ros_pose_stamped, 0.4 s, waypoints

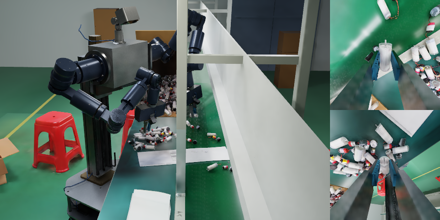R 208 -45 103, -27 8 -96, -30 -95 0, 18. L 314 280 110, 15 10 -98, -12 -99 -12, 19. Camera 1254 -1414 842, -53 78 -34, 83 56 0
right_pose: {position: {x: 0.2084, y: -0.0455, z: 0.1030}, orientation: {x: -0.978, y: 0.149, z: 0.142, w: 0.021}}
right_gripper: {position: 0.0182}
left_pose: {position: {x: 0.3140, y: 0.2803, z: 0.1098}, orientation: {x: -0.994, y: 0.063, z: -0.073, w: 0.056}}
left_gripper: {position: 0.0191}

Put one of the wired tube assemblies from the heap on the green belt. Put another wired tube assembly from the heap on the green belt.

right_gripper: {position: 0.0101}
left_pose: {position: {x: 0.3459, y: 0.3494, z: 0.0746}, orientation: {x: -0.987, y: 0.030, z: -0.135, w: 0.086}}
left_gripper: {position: 0.0061}
